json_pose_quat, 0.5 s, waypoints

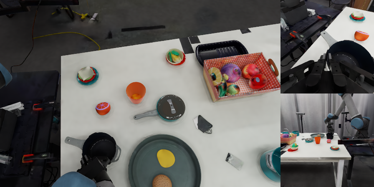R 381 -136 83, -45 61 -66, 81 59 -1, 6. Camera 553 -218 708, 3 45 -89, 100 -7 0
{"arm": {"position": [0.381, -0.136, 0.083], "rotation": [0.370, -0.414, -0.811, -0.184], "gripper": 0.006}}

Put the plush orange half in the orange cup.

{"arm": {"position": [0.381, -0.137, 0.083], "gripper": 0.033}}
